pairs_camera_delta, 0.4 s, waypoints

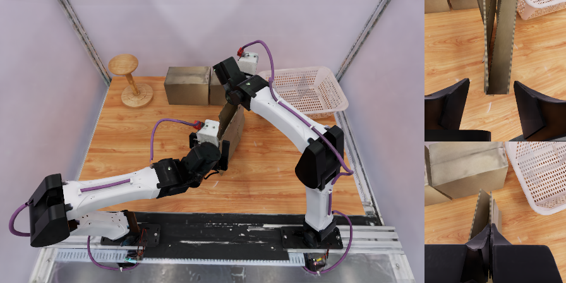R 105 -176 831, 24 -40 89, 96 23 -16, 2. L 11 27 753, 36 -52 78, 93 22 -28, 70. Camera 859, -2 -51 -86

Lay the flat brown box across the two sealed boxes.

R: position x=+0 y=+0 z=+0 rotation rx=+0.1 ry=-0.2 rz=+0.4 grip=-2 | L: position x=+10 y=-13 z=+26 rotation rx=+0.5 ry=-0.1 rz=+1.4 grip=+1
